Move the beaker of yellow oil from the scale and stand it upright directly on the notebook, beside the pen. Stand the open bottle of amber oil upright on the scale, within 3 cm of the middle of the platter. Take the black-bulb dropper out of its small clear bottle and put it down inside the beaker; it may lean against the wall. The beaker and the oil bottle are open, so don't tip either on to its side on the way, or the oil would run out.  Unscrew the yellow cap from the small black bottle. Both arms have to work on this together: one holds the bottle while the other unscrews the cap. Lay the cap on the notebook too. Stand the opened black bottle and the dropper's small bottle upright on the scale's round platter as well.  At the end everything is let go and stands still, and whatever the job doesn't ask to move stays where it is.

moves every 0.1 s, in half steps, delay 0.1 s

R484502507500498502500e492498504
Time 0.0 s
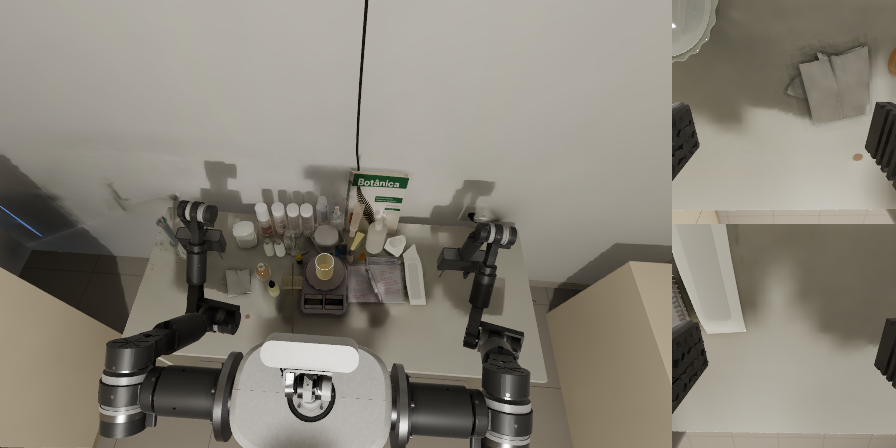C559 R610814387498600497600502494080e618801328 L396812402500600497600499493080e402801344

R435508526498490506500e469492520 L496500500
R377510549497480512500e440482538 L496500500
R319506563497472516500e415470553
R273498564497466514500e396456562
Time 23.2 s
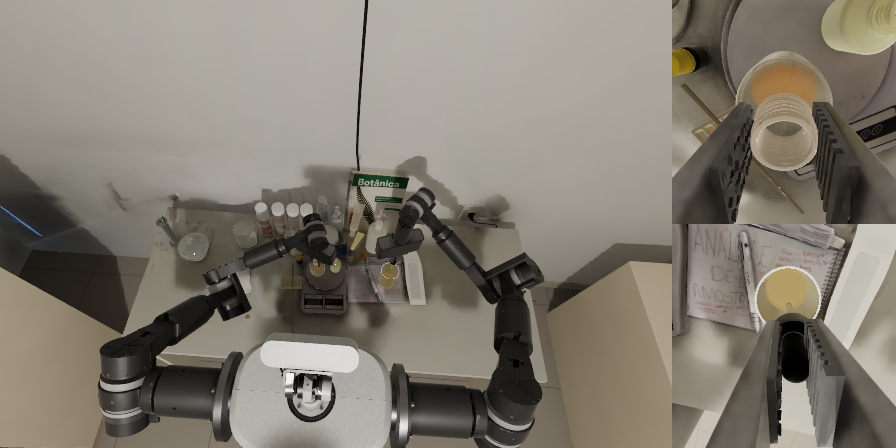C559 R557800394500600501596500527010e625762355 L493821400501600499587499451026e418777364

L504498502
hold
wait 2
R500512500 L500502500
R502524498
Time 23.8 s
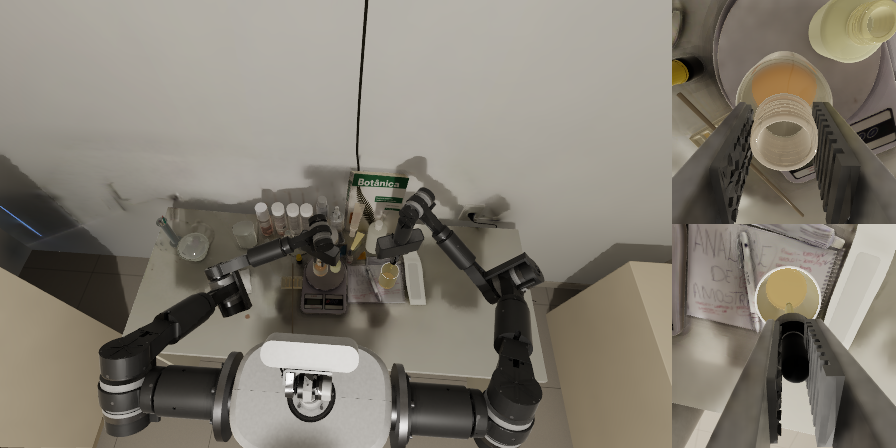C559 R557800394500600501596500527010e625762355 L493821400500600500587500451026e419775366

R502524496 L500502500
R502526496502500502490 L500502500e511516487
R502528498506500502490 L500504500e513518485
R504530498506500502490 L504506496
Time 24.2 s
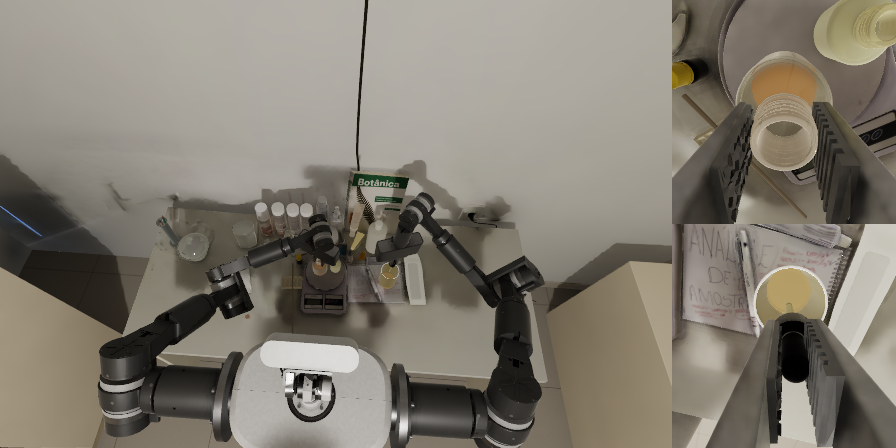C559 R557805394499600503596500527010e626765353 L493821401500600500587500450026e420776365

R502528498506500502490
R502526498506500502490
R502526498506500502490 L498502502
R502530498506500502490 L498504500e509512489
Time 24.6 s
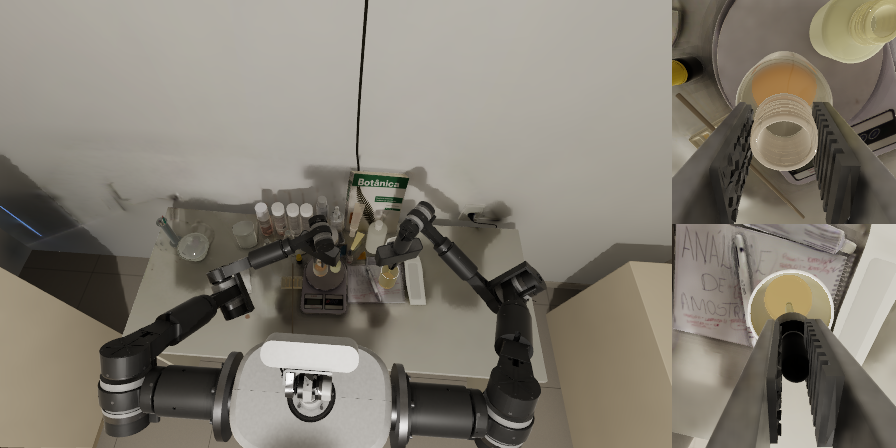C559 R557811394497600508596500527010e629769350 L493822400500600500587500450026e421777364

R502530498506500502490 L500504500e509512489
R502528498504500502490 L504506498
R502526496504500502490 L500504500
R502526498506500502490 L498504500
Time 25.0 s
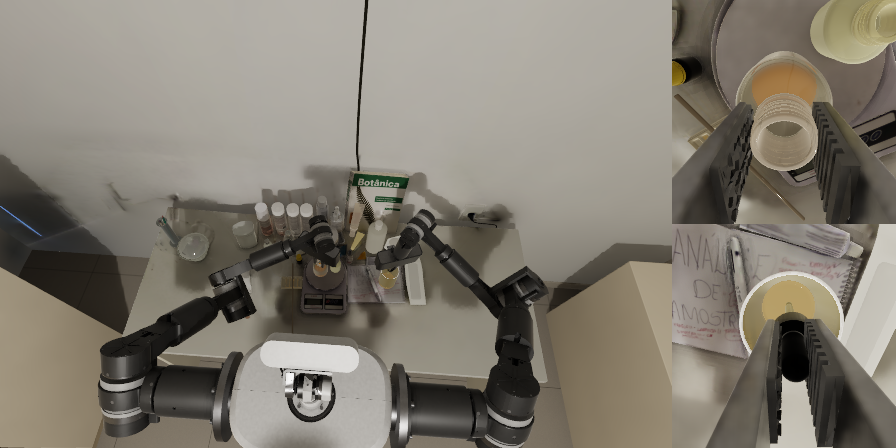C559 R557817394496599512596501527010e632772347 L493823400500600500587500450026e421779363

R502528498506500502490
R502530496506500500490 L500504500
R502530496506500500490
R502526498504500502490 L500502500
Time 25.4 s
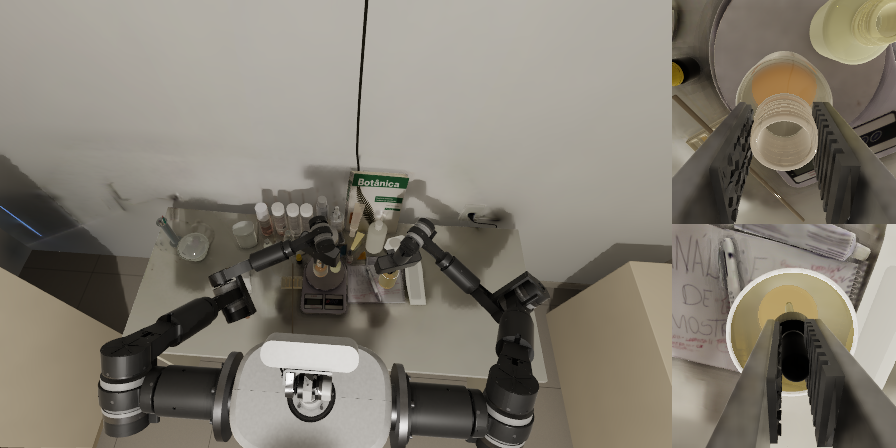C559 R557823394495598518596500527010e634775344 L493823400500600500587500451026e421779362

R502520498e514498493 L498504500
R502516498e510494499 L498508500
R502510500 L500506500
R500506500 L500506500
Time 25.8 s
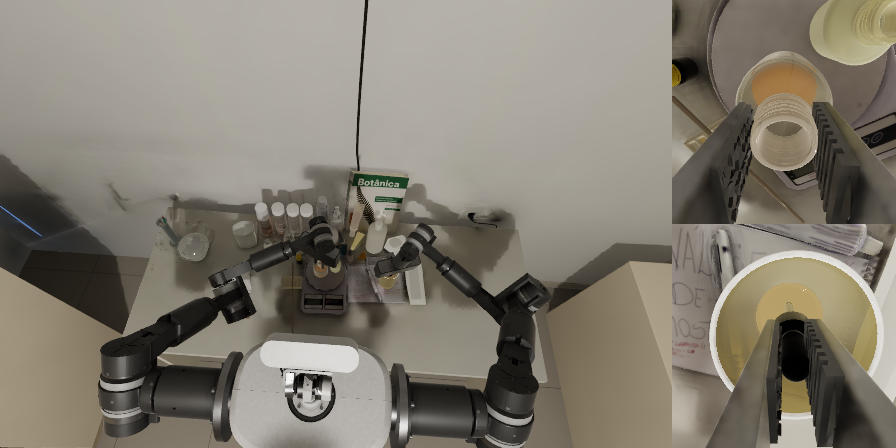C559 R557827393494598519596500527010e636776342 L493824400500600500587500450026e421779362

R500504500500500500514 L500504500500500500517e508506494
R500502500500500500510 L500502500500500500517e508506494
L502500500500500500506
hold
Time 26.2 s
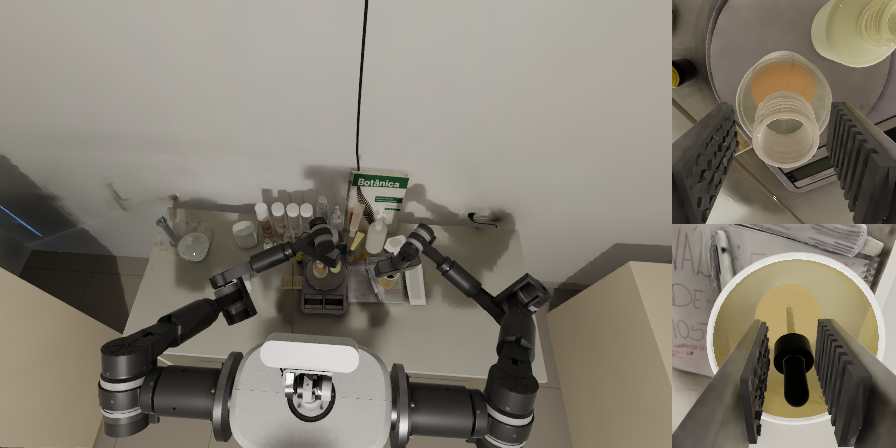C559 R557827394494598519596500527021e636776342 L493825400500600500587500450042e422780361

hold
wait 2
R500490500 L500490500
R500480500 L500480500
R500474502 L500480500
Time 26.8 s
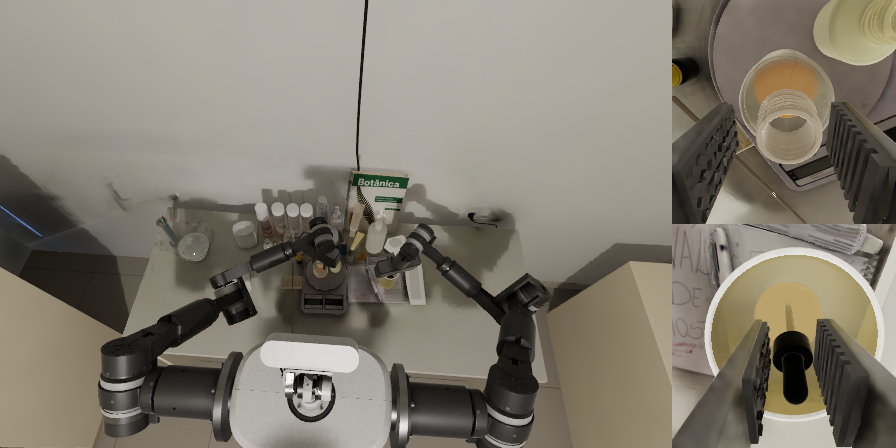C559 R557827393495598518596500527021e636776342 L493824401499600500587501450042e422780361

R500470502 L500482500
R500470502e507476512 L500484502
R498476502e509476511 L500486502
R496476504512500501500 L500486500
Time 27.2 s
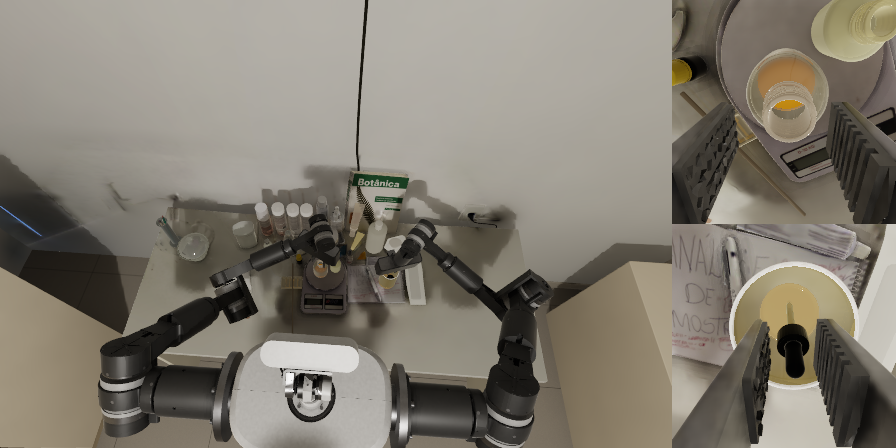C559 R557821393494598518596501527021e636772344 L493820401500600500587501450042e423778362

R492472502518500505500 L500486500
R492474498518498505500 L502484502
R494480500516500505500 L500486502
R492478498516500505500e520482499 L500486500
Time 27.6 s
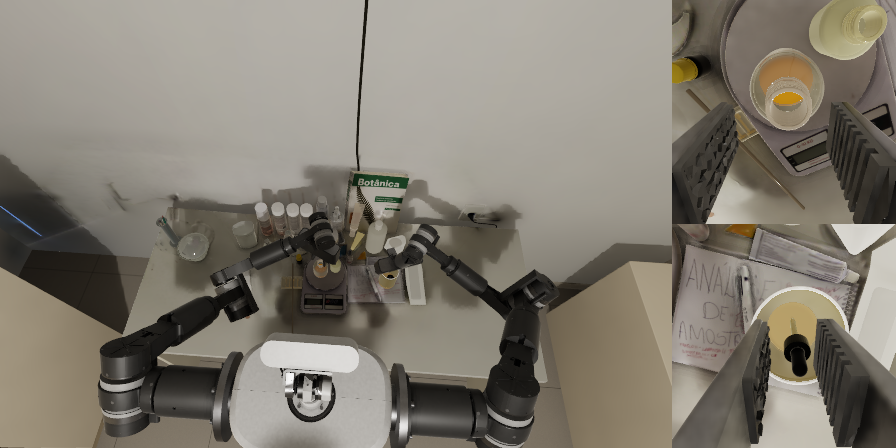C559 R555815394491595531596500527021e639770344 L493817401500600500587501450042e423777363

R492476500518500505500e520476503 L500486500
R494472502518500503500 L502484502
R494478500514500503500 L500486502
R494488500514486505524 L500492500500542500508e485478519
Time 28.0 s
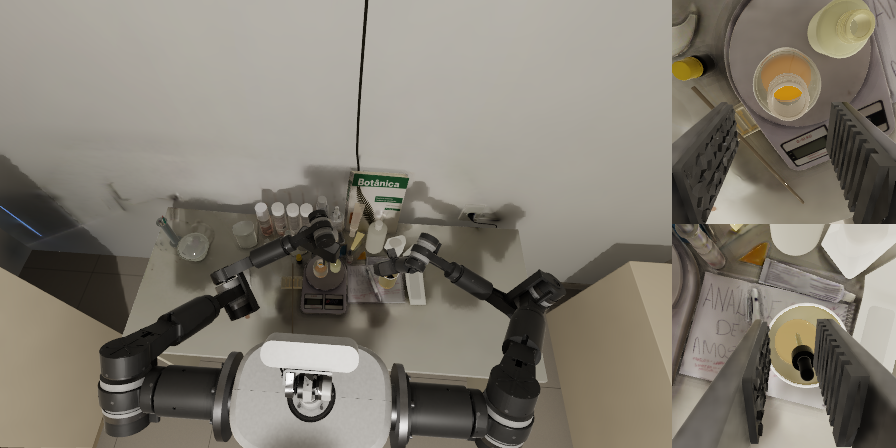C559 R553810394488590542596500526021e643767343 L493814401500600500587501450042e423776364

R498498500514474507524e555474477 L500498500500582500508e475470526
R506502500514474507510e573436482 L494498506502588502500
R512500501514474505500 L496500504500588502500
R512500501514474505500 L494498506500588500500
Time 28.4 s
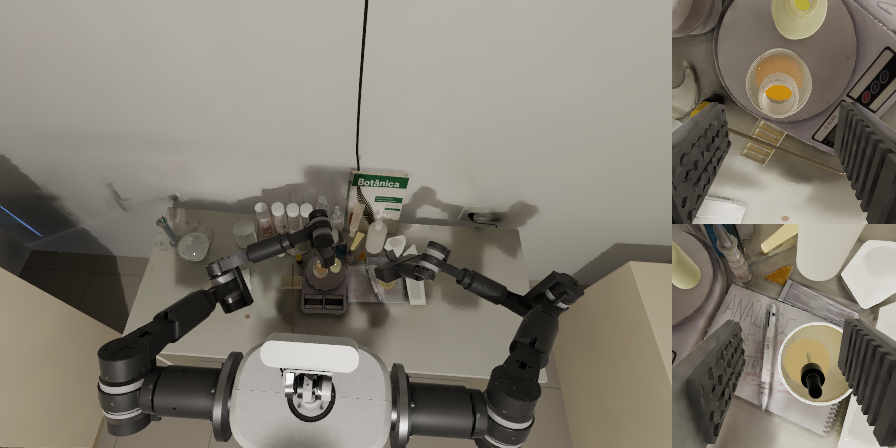C559 R551809394474583549590503544045e653761339 L494814400500600499543499410050e420771368

R510500501514474507500e556446473 L494498506502588500500e492494506
R510500501516474505500 L496498504502590500500e500502500
R510502501516474505500 L502502498500590500500
R506504500506486504500 L498500500500588500500
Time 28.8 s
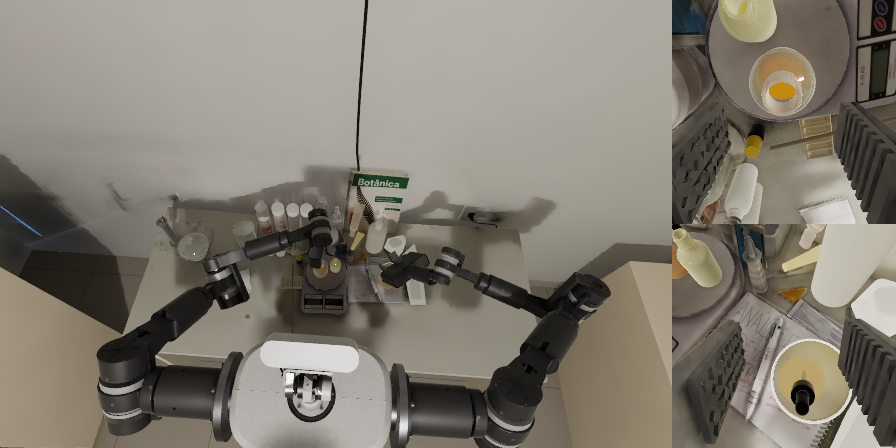C559 R551808394458575552578500563045e664752334 L493814400500600500473499404050e418768370

R510506499e508476502 L496500504500588502500e498498502
Re502472508 L496500504502588502500e504506496
R502496502 L504500496500588498500
L500500500500590500500
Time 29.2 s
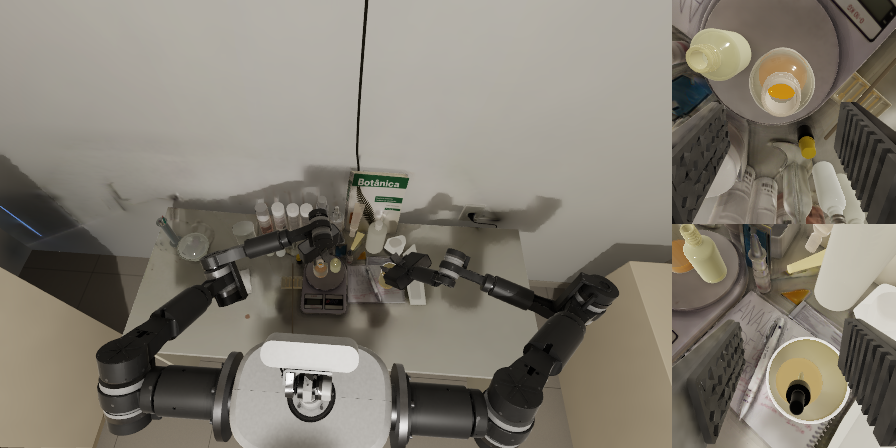C559 R553809394456574551576500565045e667748332 L493814400499600500416499445050e417766371

L496500504500588502500e500500500
Re500482506 L496498504500546500500e506512492
Re500482506 L502500498500506498500
hold
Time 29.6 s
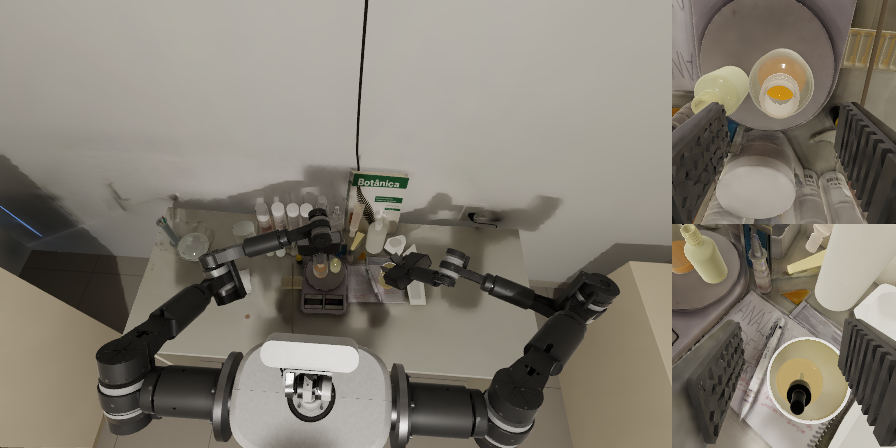C559 R553809394456574551576500565045e667747333 L493813401499600500400499491050e416766372

hold
hold
hold
hold
hold
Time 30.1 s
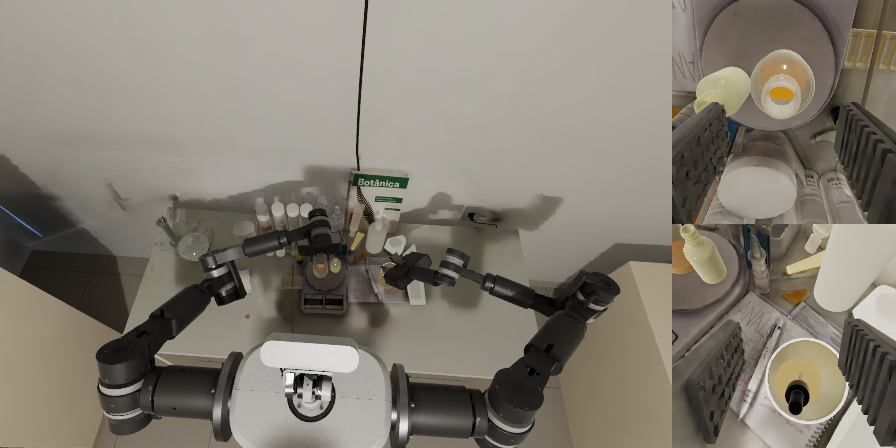C559 R553809394456574551576500565045e667746333 L493813400500600500400500491050e416766371

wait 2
L464522530500474498500e477524491
L381568585500426498500e432568474
L353584587498420502500e424576467
L418550533496462502500e461540480
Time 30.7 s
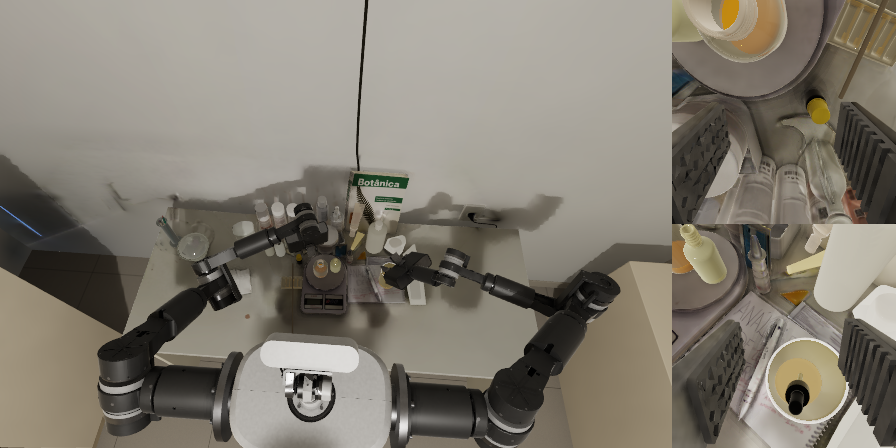C559 R553809394456574551576500565045e667746333 L478821412500600502409501459050e409773369

L482514501498494500500
hold
hold
hold
L500512502500500500488
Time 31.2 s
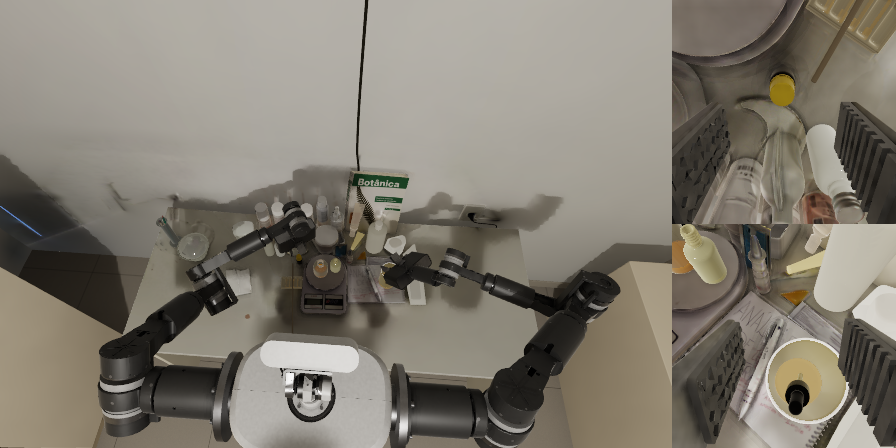C559 R553809394456574551576500565045e667746333 L471825414499600500414499450050e405777367

L500524502500500500488
L498528502
L500520500
L500522498e511520485
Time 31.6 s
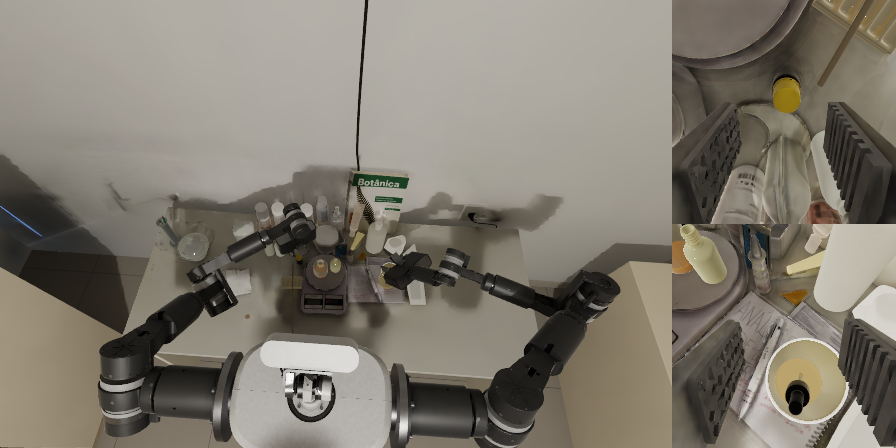C559 R553809394456574551576500565045e667746333 L472830414500600500414500450039e405779365

L500526500e513522483
L504530496
L502520498
L500520498
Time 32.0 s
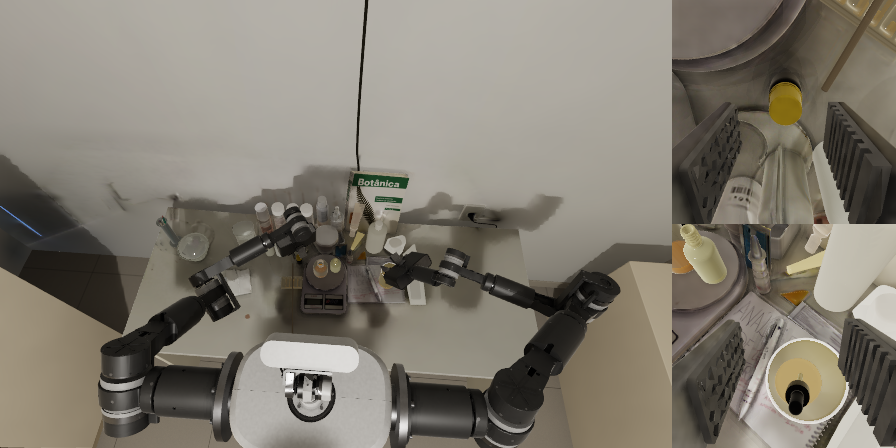C559 R553809394456574551576500565045e667746333 L472834415500600500414500450039e406782363

L500526500
L498530498
L498520498
L500514498e509512489
